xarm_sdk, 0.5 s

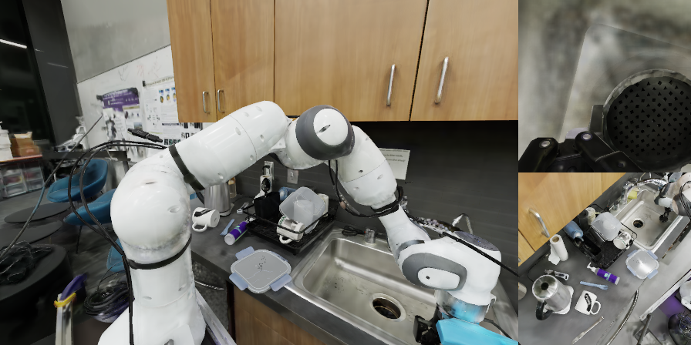R 512 -412 45, 0 0 -100, -43 90 0, 72. Camera -97 -399 638, 65 72 -24, 74 -67 -1
arm.set_servo_cartesian([511.6, -411.9, 44.7, -179.9, -0.2, -154.7])
arm.set_gripper_position(688)

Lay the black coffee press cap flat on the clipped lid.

arm.set_servo_cartesian([498.3, -365.5, 66.8, -181.2, 0.6, -149.6])
arm.set_gripper_position(305)
